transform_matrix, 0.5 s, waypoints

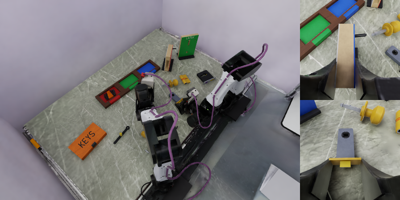R 208 -105 18, 97 -16 -19, -16 -99 1, 54. L 354 16 116, 56 -74 -37, -79 -61 1, 30. Camera -47 446 939, 36 -41 -84, -75 -67 0
right matrix: 0.194 -0.161 0.968 0.208 -0.018 -0.987 -0.161 -0.105 0.981 0.014 -0.195 0.018; gripper: 0.054
left matrix: 0.229 -0.793 0.565 0.354 -0.285 -0.609 -0.740 0.016 0.931 0.008 -0.366 0.116; gripper: 0.030

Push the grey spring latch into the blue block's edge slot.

right matrix: 0.217 -0.143 0.966 0.213 0.051 -0.986 -0.158 -0.091 0.975 0.084 -0.206 0.050; gripper: 0.012
left matrix: 0.379 -0.621 0.686 0.391 -0.322 -0.783 -0.532 0.006 0.867 -0.019 -0.497 0.169; gripper: 0.000
